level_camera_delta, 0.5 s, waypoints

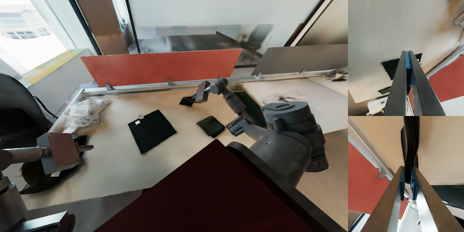R 165 532 656, -39 76 52, -24 46 -86, 9. L -438 495 198, 12 88 46, -55 -33 77, 0. Base. Head -34 50. Camera 694, 0 77 64, 100 0 0

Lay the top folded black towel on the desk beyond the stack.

R435591434480494457491 B500500500
